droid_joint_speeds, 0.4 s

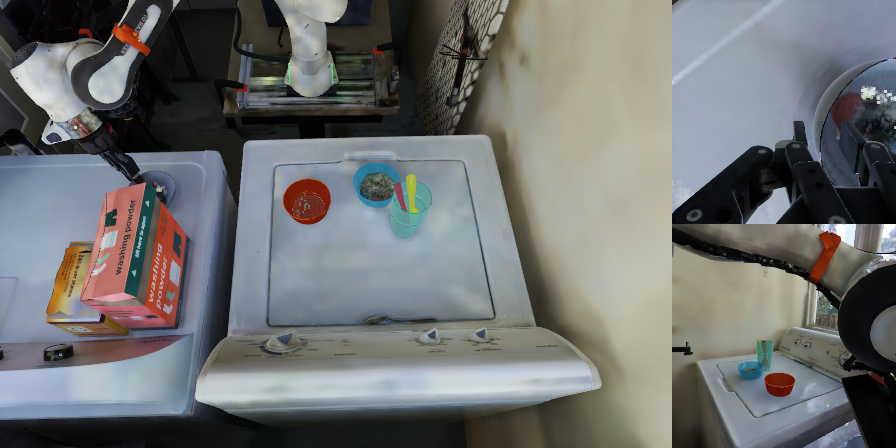R joints -36 28 -11 -89 24 113 -20, 526 -424 65, 16 25 -96, 57 77 29, 31. Camera 1128 66 958, -46 1 -89, 2 100 0

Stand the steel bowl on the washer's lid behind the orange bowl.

[0.00, -0.01, 0.00, -0.01, 0.01, 0.01, 0.00, 1.00]
